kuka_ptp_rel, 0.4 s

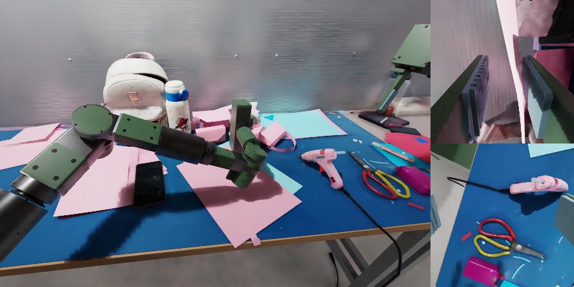R joints 52 52 -34 -70 146 105 -85, 477 -386 231, -15 31 -94, 91 42 0, 86. L joints -17 110 28 -71 -34 85 -22, 759 -59 92, 98 12 -14, -14 3 -99, 25. Torso joints 386. Base. Head 0 34. Camera 137 1 394, 82 0 -57, 0 -100 0

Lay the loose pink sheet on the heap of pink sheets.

L: PTP_REL {A1 0.29, A2 -0.03, A3 0.42, A4 -0.14, A5 1.45, A6 0.51, A7 -0.99}
L: GRIP(0.0)
